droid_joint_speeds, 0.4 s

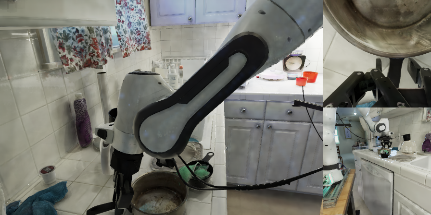R joints 21 13 10 -121 9 148 -34, 537 336 45, 14 23 -96, -85 53 0, 40. Camera 161 569 464, 62 -70 -35, -76 -65 -5

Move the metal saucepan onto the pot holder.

[0.00, -0.01, 0.00, -0.01, 0.00, 0.02, 0.00, 1.00]
